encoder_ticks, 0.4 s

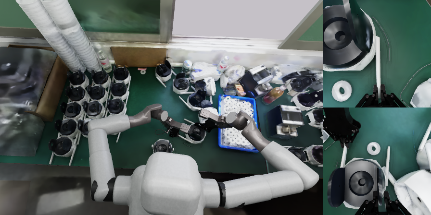R joints 111 77 -127 -114 48 34 41, 367 -234 107, 15 42 -90, 94 -34 0, 11. L joints -70 22 95 -89 -27 27 -54, 321 -83 29, -25 -48 -84, -90 44 1, 4. Camera 30 34 1145, 40 0 -92, 4 -100 2
3312,2921,600,754,2589,2433,2516,11,1249,2295,3126,1039,1743,2350,1436,4

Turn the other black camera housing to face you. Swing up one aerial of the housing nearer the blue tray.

3310,2921,598,754,2589,2434,2513,0,1234,2304,3056,992,1718,2391,1405,0
